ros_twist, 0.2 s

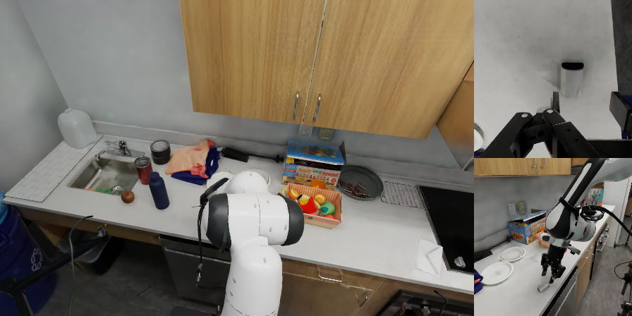R 533 198 62, 13 39 -91, -95 31 -1, 56. Camera -143 -23 1122, 72 16 -67, 22 -98 0

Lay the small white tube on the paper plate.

twist: {linear: {x: 0.006, y: 0.020, z: -0.047}, angular: {x: 0.01, y: -0.02, z: 0.02}}
gripper: {position: 0.056}
